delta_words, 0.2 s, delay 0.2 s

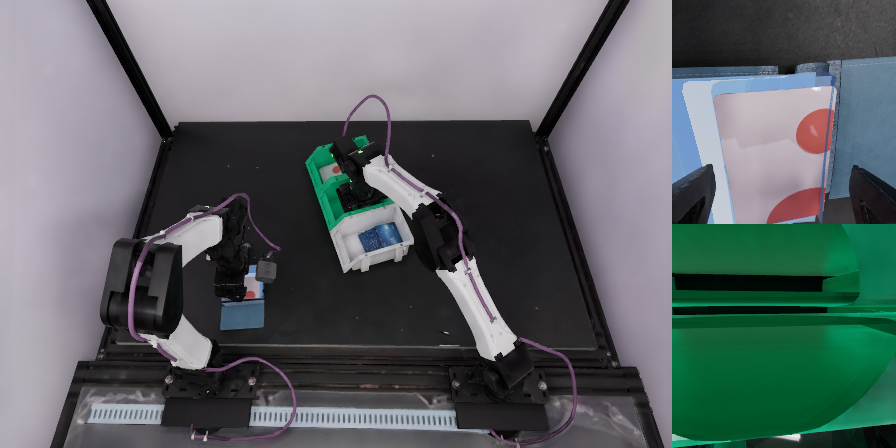R 52 945 634, 6 97 24, 94 -14 31, 71. L -251 934 391, 2 99 -13, 3 -13 -99, 68. Camera 970, -2 86 51, 100 2 0

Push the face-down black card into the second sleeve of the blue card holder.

R tipaway 0 open 1 L down 1 near 11 ccw 1 tipleft 1
